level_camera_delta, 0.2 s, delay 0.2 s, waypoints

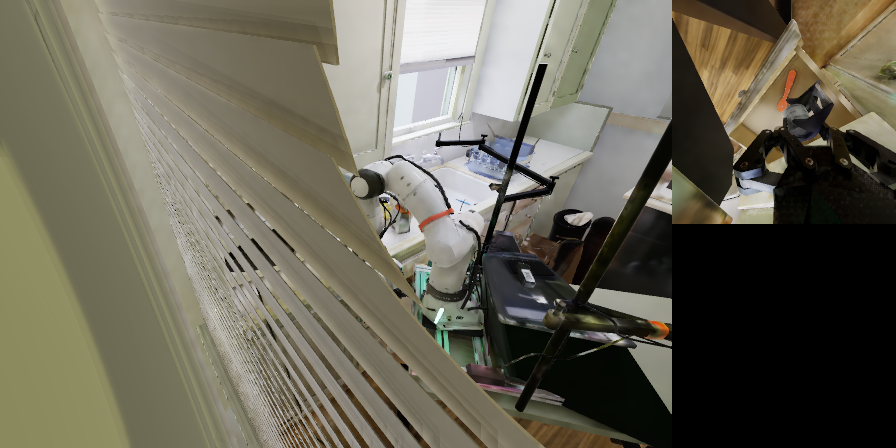R 250 1108 1028, 25 96 15, -95 22 23, 54. Camera 938, 0 56 83, 100 0 0

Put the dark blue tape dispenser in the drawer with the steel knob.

R548585546532508485461
